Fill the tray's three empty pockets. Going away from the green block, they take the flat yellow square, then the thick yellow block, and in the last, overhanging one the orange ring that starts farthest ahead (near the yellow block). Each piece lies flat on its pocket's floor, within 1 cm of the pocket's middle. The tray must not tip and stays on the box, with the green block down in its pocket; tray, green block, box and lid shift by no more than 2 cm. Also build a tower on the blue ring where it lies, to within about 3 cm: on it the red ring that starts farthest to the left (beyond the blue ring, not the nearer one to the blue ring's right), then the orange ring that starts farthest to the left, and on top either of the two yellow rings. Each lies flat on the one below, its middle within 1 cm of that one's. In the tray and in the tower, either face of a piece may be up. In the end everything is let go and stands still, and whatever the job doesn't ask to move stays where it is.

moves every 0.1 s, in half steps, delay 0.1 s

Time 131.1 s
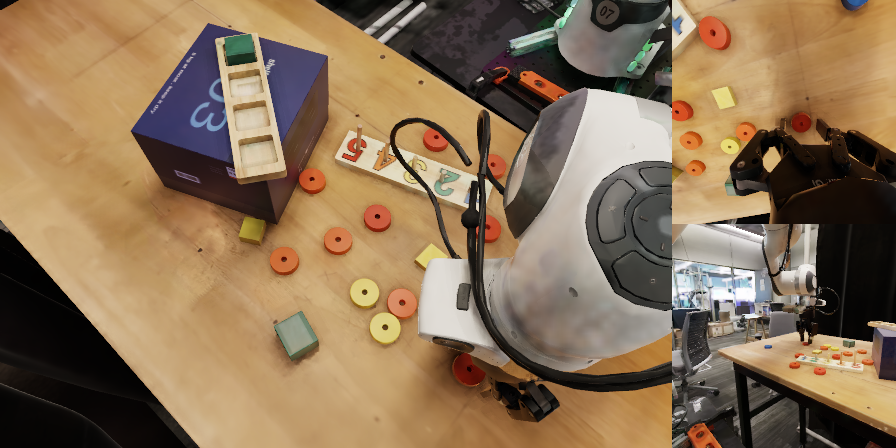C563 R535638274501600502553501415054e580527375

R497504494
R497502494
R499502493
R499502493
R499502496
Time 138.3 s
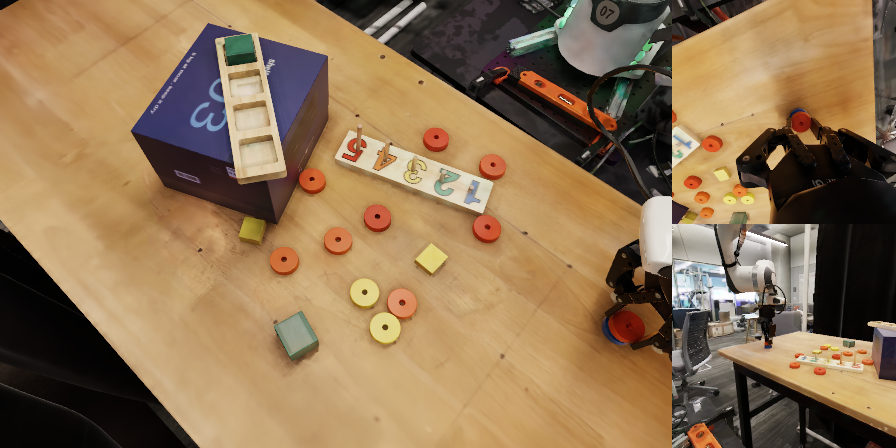C563 R580635284500600500546500411035e599510386

R503496503
R501496501
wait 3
R498502504
R498506504
R498506504500500500520
R498506504500500500520
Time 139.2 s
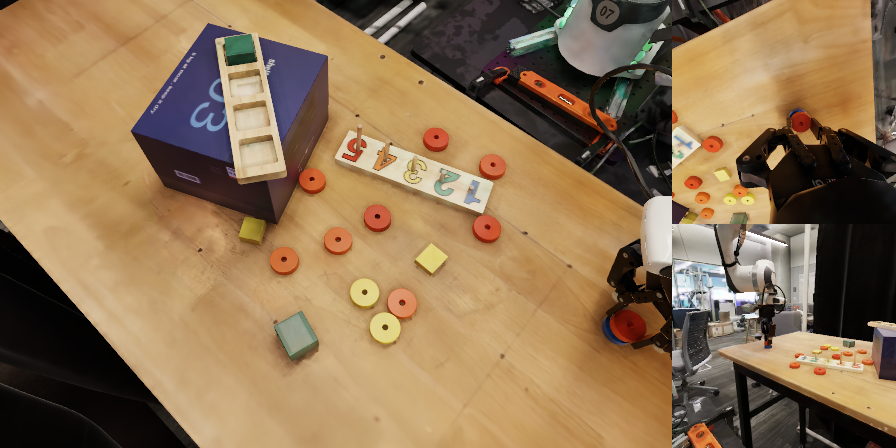C563 R581635284500600500546500411035e599510386

R498506504500500500520
R498506504500500500513
R498506504
R498506504
R498506504
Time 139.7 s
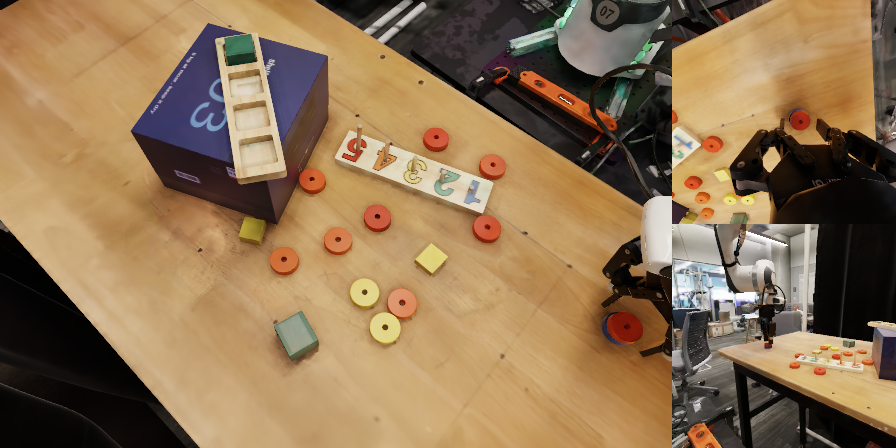C563 R581635284500600500546500411055e599510386

R497506503
R497504500
hold
hold
hold
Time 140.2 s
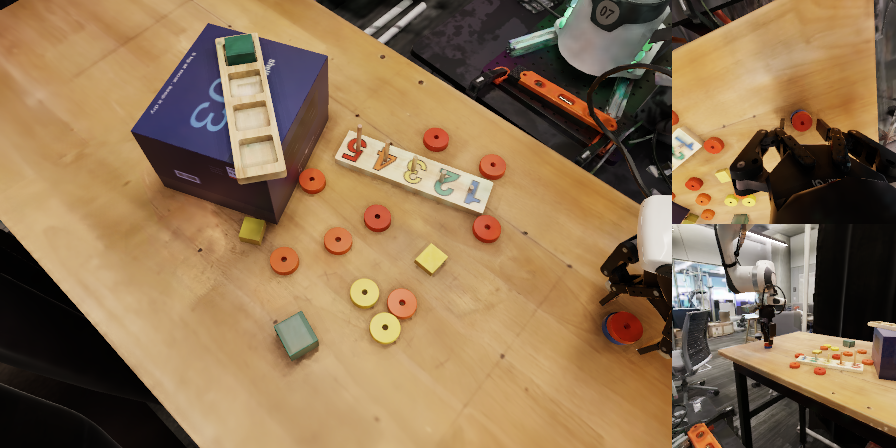C563 R580636285500600501545500411055e599510386

R493478498
R486454499
R469442501497502503500
R454436506498502504500
R436450512498502507500
R420468515498500507500
R408482518500500508500
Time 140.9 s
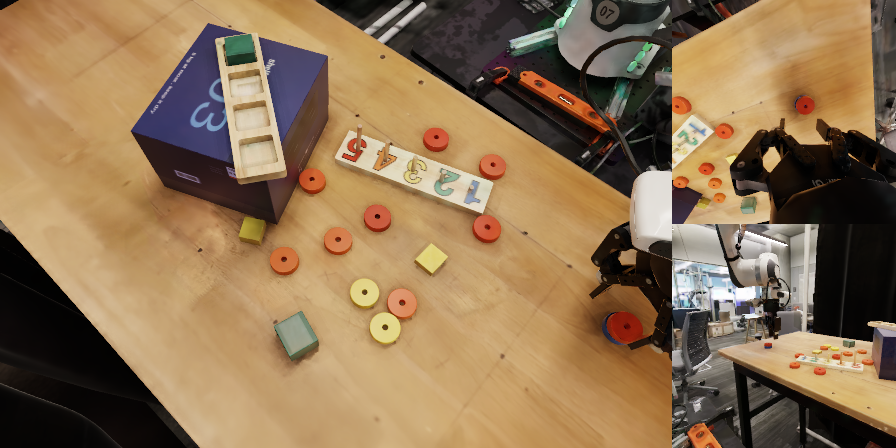C563 R573629285498600498543499410055e600508389

R426490513501500507500
R422494508500500508500
R418496504497498511500
R405498502495498512500
R421500499497498511500
